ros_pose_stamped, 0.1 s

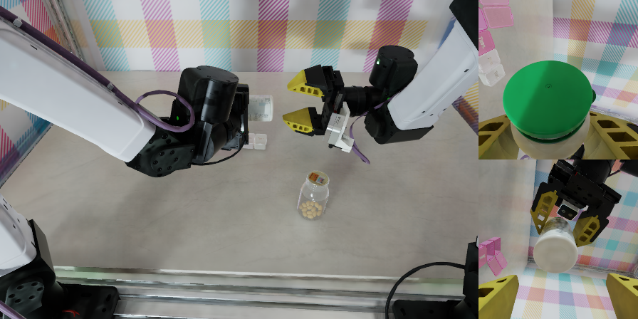R 341 -65 162, -8 100 0, -20 -1 98, 76. L 329 29 155, 91 -29 -30, 31 1 95, 49. Camera -150 5 479, 72 5 -69, 5 -100 -1
right_pose: {position: {x: 0.3413, y: -0.0648, z: 0.1616}, orientation: {x: -0.099, y: 0.701, z: 0.704, w: 0.044}}
right_gripper: {position: 0.0760}
left_pose: {position: {x: 0.3290, y: 0.0292, z: 0.1553}, orientation: {x: 0.624, y: 0.509, z: 0.324, w: 0.497}}
left_gripper: {position: 0.0487}

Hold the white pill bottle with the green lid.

right_pose: {position: {x: 0.3413, y: -0.0648, z: 0.1614}, orientation: {x: -0.100, y: 0.701, z: 0.704, w: 0.045}}
right_gripper: {position: 0.0770}
left_pose: {position: {x: 0.3282, y: 0.0360, z: 0.1600}, orientation: {x: 0.619, y: 0.519, z: 0.328, w: 0.490}}
left_gripper: {position: 0.0426}
